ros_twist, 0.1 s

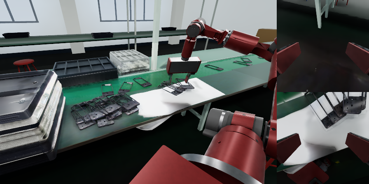R 364 -717 127, 20 -19 -96, -69 -73 0, 92. L 575 406 -357, 75 -2 -66, -2 -100 1, 91. Base. Head -48 30. Camera 67 -39 457, 58 -64 -50, -74 -67 0

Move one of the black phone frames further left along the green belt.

right_twist: {linear: {x: 0.000, y: 0.000, z: 0.000}, angular: {x: 0.00, y: 0.00, z: 0.00}}
right_gripper: {position: 0.092}
left_twist: {linear: {x: 0.000, y: 0.000, z: 0.000}, angular: {x: 0.00, y: 0.00, z: 0.00}}
left_gripper: {position: 0.091}
cmd_vel: {linear: {x: 0.038, y: -0.007}, angular: {z: 0.11}}
head: {pan: 0.00, tilt: 0.00}
